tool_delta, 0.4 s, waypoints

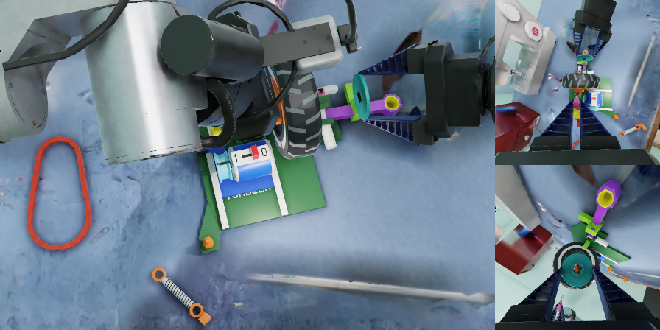R 184 734 302, -80 57 21, 18 56 -81, 63. L 38 603 262, 41 85 34, 26 25 -93, 13. Camera 858, 2 96 27, 100 -3 0

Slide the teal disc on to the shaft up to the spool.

R495483515503494494459 L500500500500500500487
